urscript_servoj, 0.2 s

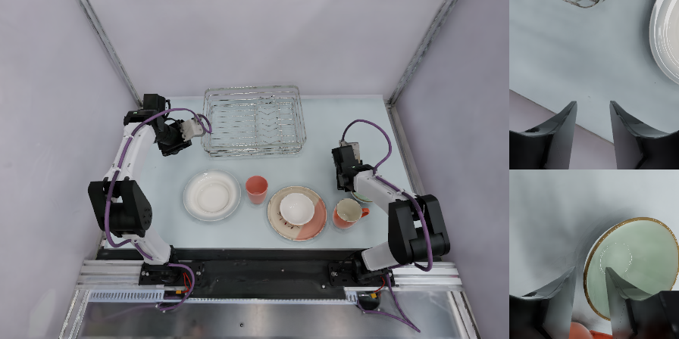R joints 12 84 45 -23 28 9, 304 -313 57, 51 -37 -78, -16 -93 33, 33. L joints 1 98 89 -59 13 71, 389 310 176, 39 -22 -89, -89 -34 -30, 37. Camera -176 11 955, 52 2 -86, 1 -100 -2
servoj([0.2165, 1.4638, 0.7797, -0.3986, 0.4904, 0.1633]) # right
rq_move(160) # right
servoj([0.0163, 1.7056, 1.5572, -1.0287, 0.2272, 1.2461]) # left
rq_move(148) # left

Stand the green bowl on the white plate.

servoj([0.2122, 1.4635, 0.7808, -0.3872, 0.4596, 0.1660]) # right
rq_move(159) # right
rq_move(147) # left
